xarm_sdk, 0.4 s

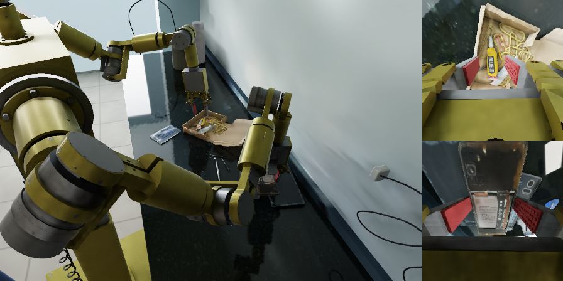R 567 -227 54, 10 18 -98, -87 49 0, 70. L 580 240 69, 8 -10 -99, 67 -73 13, 46. Camera 18 -757 794, 42 67 -61, 85 -53 0
right.set_servo_cartesian([566.6, -226.8, 53.6, 179.8, 11.7, -119.5])
right.set_gripper_position(721)
left.set_servo_cartesian([579.9, 239.6, 69.5, 172.5, 0.6, 42.3])
left.set_gripper_position(472)

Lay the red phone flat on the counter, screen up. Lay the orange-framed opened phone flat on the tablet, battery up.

right.set_servo_cartesian([614.4, -255.9, 23.9, 179.9, 12.0, -120.3])
right.set_gripper_position(612)
left.set_servo_cartesian([582.1, 241.7, 69.5, 172.5, 0.5, 42.4])
left.set_gripper_position(466)
